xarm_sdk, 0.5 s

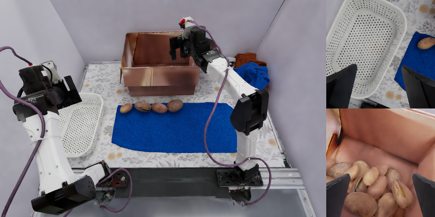R 558 -45 285, 85 41 -32, 43 -90 0, 91. L 249 411 303, 68 29 -68, 39 -92 0, 69. Camera -126 23 852, 51 2 -86, 0 -100 -2
right.set_servo_cartesian([558.0, -45.3, 285.3, -179.2, -71.1, 24.9])
right.set_gripper_position(840)
left.set_servo_cartesian([248.7, 410.5, 303.4, 180.0, -47.2, 22.9])
left.set_gripper_position(635)

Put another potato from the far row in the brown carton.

right.set_servo_cartesian([495.2, -47.7, 308.8, -202.9, -62.8, 58.0])
right.set_gripper_position(843)
left.set_servo_cartesian([248.5, 410.5, 303.4, 180.0, -47.2, 22.8])
left.set_gripper_position(638)
